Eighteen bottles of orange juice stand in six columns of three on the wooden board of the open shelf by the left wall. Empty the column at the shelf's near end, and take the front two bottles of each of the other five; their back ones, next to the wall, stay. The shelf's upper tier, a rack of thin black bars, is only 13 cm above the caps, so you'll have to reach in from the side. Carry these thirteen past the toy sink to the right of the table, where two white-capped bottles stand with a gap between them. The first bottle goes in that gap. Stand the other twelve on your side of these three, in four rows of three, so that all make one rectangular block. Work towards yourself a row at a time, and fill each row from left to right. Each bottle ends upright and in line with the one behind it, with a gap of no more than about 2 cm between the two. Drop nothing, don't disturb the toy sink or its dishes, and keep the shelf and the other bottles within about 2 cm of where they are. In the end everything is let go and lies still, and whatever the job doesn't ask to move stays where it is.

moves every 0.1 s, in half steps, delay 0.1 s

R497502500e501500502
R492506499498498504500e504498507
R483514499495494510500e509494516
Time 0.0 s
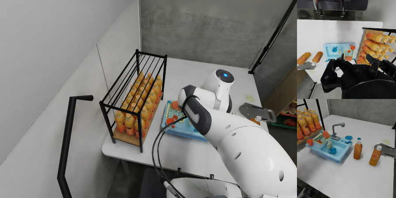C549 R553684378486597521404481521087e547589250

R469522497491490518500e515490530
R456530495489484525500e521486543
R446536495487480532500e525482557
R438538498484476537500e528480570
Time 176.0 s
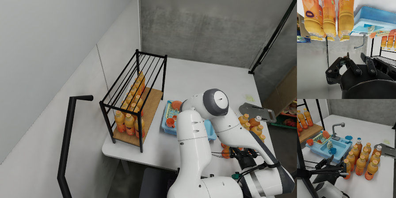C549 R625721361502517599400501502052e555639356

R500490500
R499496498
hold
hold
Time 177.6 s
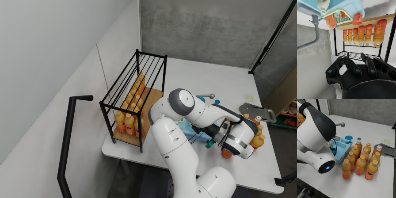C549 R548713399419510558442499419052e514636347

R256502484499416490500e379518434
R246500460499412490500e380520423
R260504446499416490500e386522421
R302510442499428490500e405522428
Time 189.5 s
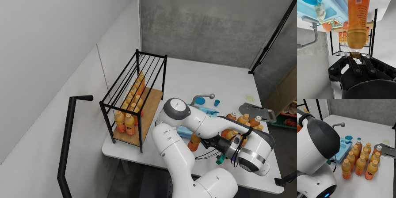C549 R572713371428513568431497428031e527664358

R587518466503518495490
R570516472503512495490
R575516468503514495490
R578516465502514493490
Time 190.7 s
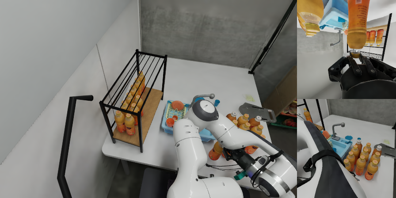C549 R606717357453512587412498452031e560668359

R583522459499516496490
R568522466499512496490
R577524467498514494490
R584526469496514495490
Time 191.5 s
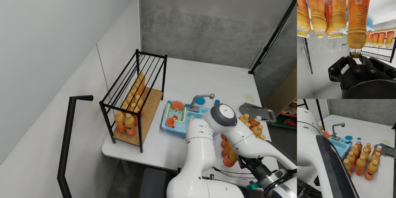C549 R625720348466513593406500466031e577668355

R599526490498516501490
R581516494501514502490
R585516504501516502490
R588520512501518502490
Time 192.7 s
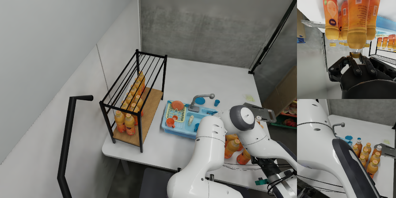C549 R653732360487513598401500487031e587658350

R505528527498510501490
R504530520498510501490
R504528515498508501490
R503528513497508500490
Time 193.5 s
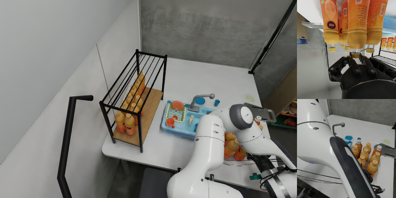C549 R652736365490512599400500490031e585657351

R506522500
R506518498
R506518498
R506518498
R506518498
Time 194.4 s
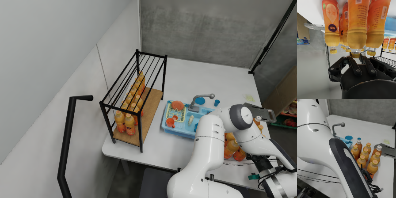C549 R653739365493513599400500493031e584657351

R497504497
R497504497
R496504498
R496506498
R496508498
R496508495497498500520
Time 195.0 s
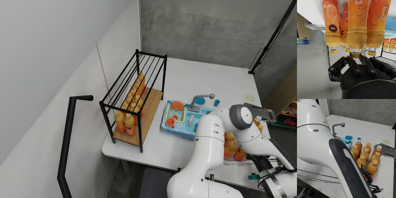C549 R654739365493513599400500493031e584657352

R496508495497498500520
R496508495497498500520
R495508497497498500514
R493510498497498500505
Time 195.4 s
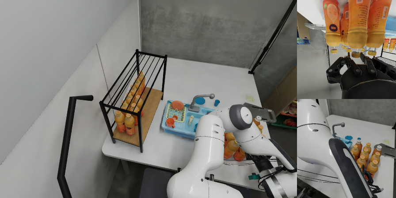C549 R654738365493513599400500493052e584658352

R493510498
R495510497
R496506495
R497504497
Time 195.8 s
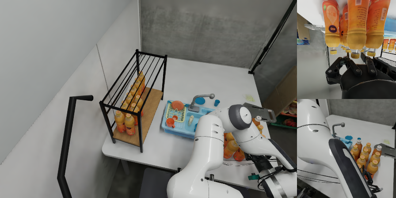C549 R653740365493514599400500493052e584658352

hold
hold
hold
R496468485503494500500
R493438470506490500500
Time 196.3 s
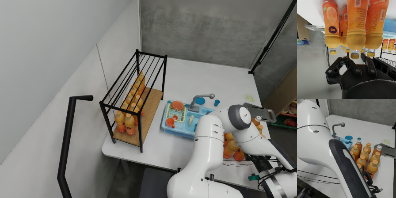C549 R653738364491513599400500491052e584658352

R481408456510482502500
R471392451511476504500
R457388450515472506500
R447392450516468507500
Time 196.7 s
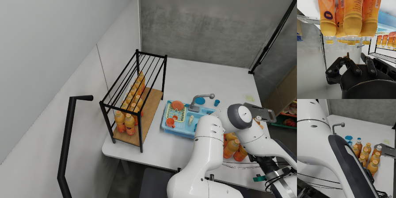C549 R648723359480508598402500480052e585658351

R435402451518466506500
R425412451518464506500
R413424450518462506500
R406432451516462507500
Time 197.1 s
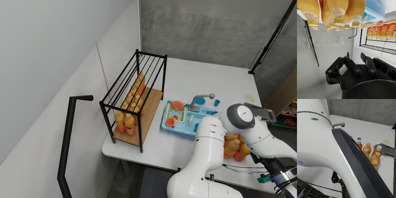C549 R637706353463497593407500463052e587660350

R435462463512474505500
R465490477504484502500
R487506490500492500500
R496508495
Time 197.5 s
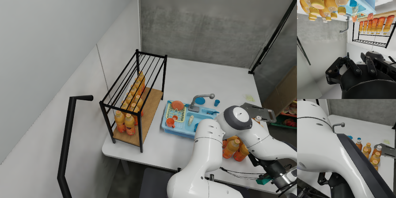C549 R629701348454491588411500454052e588664350

R499504498
hold
R500502506e500496500
R491504523500494497500e485490507
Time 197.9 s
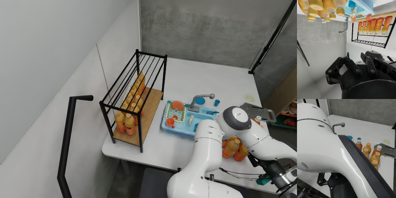C549 R628701349452492587412500452052e586665351

R479508552498492494500e461478519
R460510586495486491500e432462531
R441514623492484488500e399444541
R420512654493482485500e369424543
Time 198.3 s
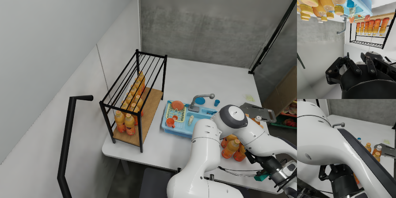C549 R623703356445495584416501445052e579664354

R399506675494480484500e344406538
R375500687496482485500e326392527
R354494689495484488500e312384507
R330488686496488493500e307376485
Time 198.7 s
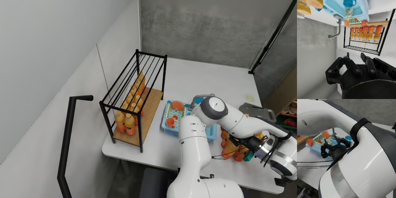C549 R601706386429507570430509429052e552654358

R307486674497490497500e306374462
R287482657496492501500e312372436
R273482634495492504500e326372414
R265480609494494505500e344376396
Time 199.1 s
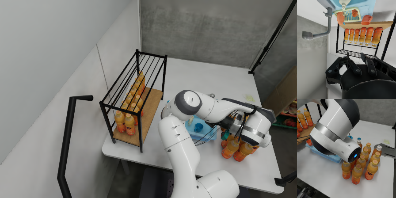C549 R571706407422514560440511420052e526643353

R263480582492494509500e365380384
R270480556491496511500e390386376
R282482533489498512500e414394376
R303486515489500512500e436402381
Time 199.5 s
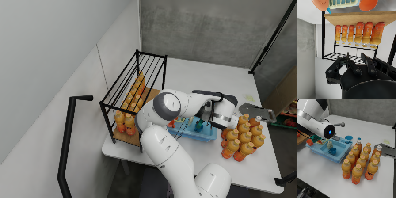C549 R533706417415517550451509414052e504631338

R330486500488502513500e458412391
R362488491489504512500e478422409
R397490490489506512500e495434429
R437490493492510512500e507446452
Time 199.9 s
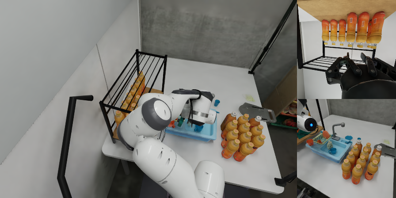C549 R507706415412519544456505410052e495623324

R473490499493512511500e516458473
R497490505496514511500
R508490509496514511500
R509492511495514510500
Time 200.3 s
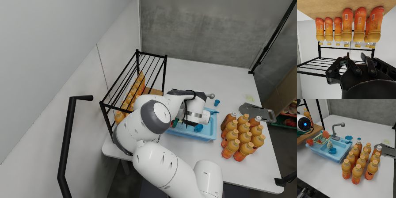C549 R502705414412519543456503410052e494620320

R508494512496512508500
R505494512496512508500
R503492510496510508500
R502494506498506507500
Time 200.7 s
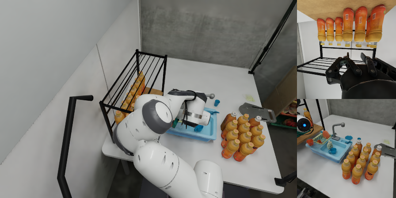C549 R503705415413518546453501412052e495618319

R503494503
R503498503
hold
hold
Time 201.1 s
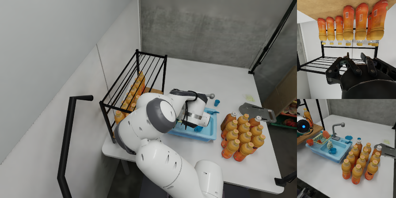C549 R503704415414515548451499413052e496617319

R500504500
hold
hold
hold
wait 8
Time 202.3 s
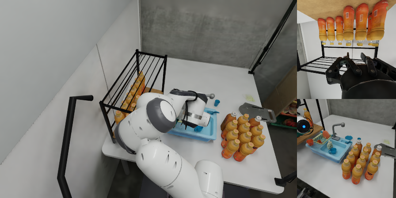C549 R503705415414516548452499413052e496617320

hold
hold
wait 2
R480512517
R460526534502496499500
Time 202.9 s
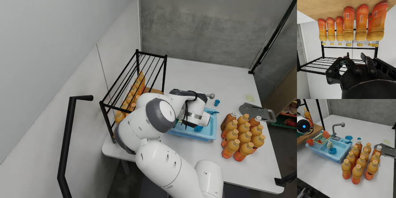C549 R502705416413516547452500412052e496618320

R451536544
R446544556500494497500
R442544565
R446540564497496497500
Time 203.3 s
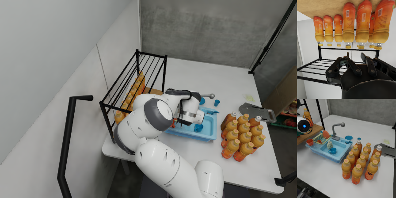C549 R493710422411516544456502410052e494622322

R445534565
R447528561494498500500
R460520549
R468516543
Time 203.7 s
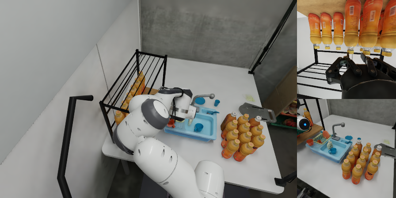C549 R485712429410516541459503409052e493626324

R474514538496504501500
R482512528496504501500
R484512524494504502500
R487510522494504502500
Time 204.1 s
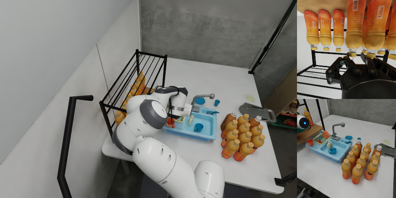C549 R481713432410516541459503409052e492627325

R488508520494504502500
R490508519494504502500
R494508515493506501500
R498508513493506501500
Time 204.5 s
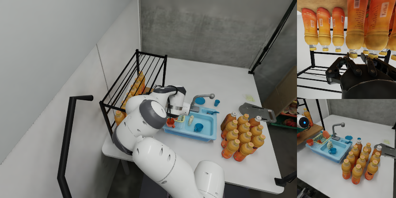C549 R480713433410516540460503409052e492628325

R501508510494506502500
R499508508494506502500
R499508508494506502500
R501506507496504501500
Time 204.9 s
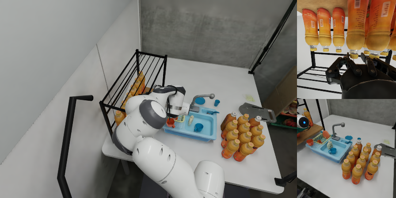C549 R480714434411517541458502409052e492628325

R501504504497502500460
R501500504498500501460
R501500502500500500460
R501500502500500500460
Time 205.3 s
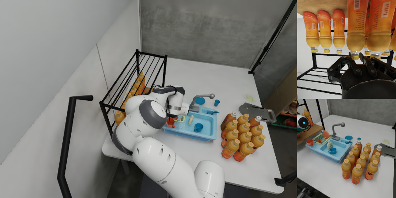C549 R480714435411517542457500410034e492628325

R500500500500500500465
R499500498500500500465
R499500498500500500465
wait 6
R500484497
R503468497
R503468497
R502470496
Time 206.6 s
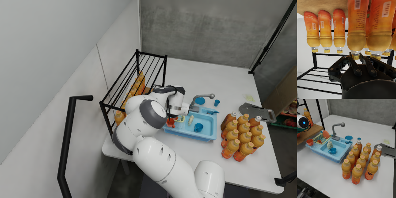C549 R480714435411517542457500410033e492628325

R500472494
R500472494
R500472494
R502472496
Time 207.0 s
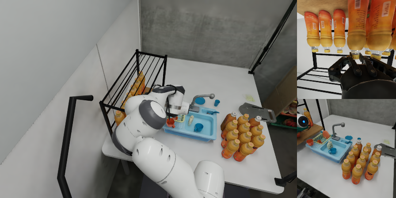C549 R480713435411519542458501409032e492627324

R499476496
R500484497
R499492498
R499498498
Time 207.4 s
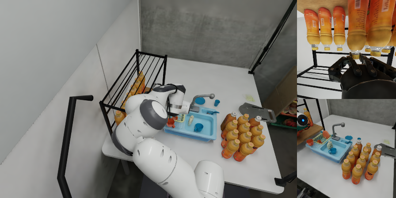C549 R480710434411517542457500410032e492626324

hold
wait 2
R523486493
R548472486
R567460480
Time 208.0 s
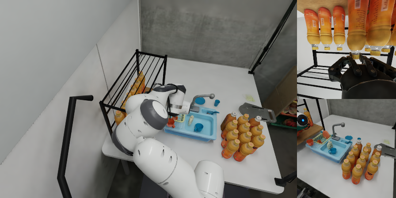C549 R482710434411518542457500410032e493625323

R579448475501502502490
R582444473
R582442470501504504490
R560454475502502506490
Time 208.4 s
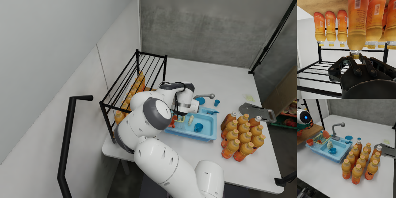C549 R496703430412519544455500411032e496621323

R560454475502504506490
R563454475504504505490
R573450475503504503490
R560456481505502503490
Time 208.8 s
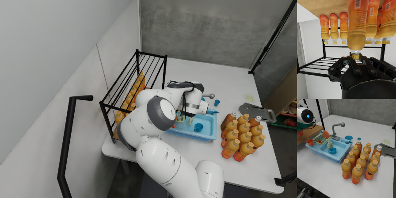C549 R505699427413519546453499412032e498618323

R563456478505504503490
R567458477505504503490
R579456473505504503490
R565460481507504502490
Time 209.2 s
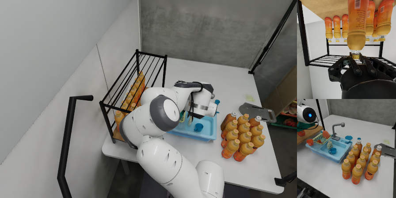C549 R515696422415520549450498413032e500615322

R570462480508506504490
R573464478510506502490
R580464471508506501490
R567466480508504501490
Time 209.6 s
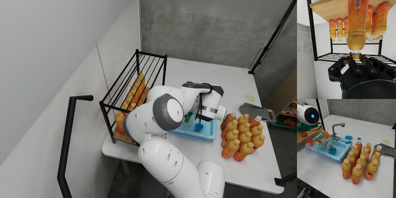C549 R526693418417520553446498416032e503614323

R571468479510506502490
R573470478510506502490
R582472470508508501490
R567472477508506501490
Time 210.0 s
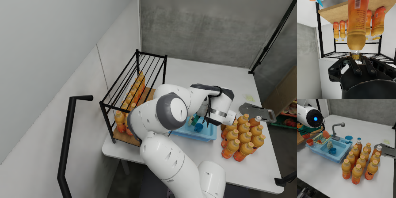C549 R537693413420519557442497419032e506613325

R572476476510508499490
R573478475510508499490
R581482468510510499490
R569480476510508499490
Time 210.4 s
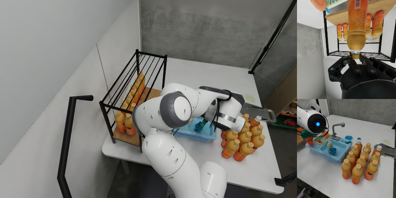C549 R547693408424519562437497423032e510612328

R572484473510510499490
R575486471509510498490
R581490466509512498490
R569488473509510498490
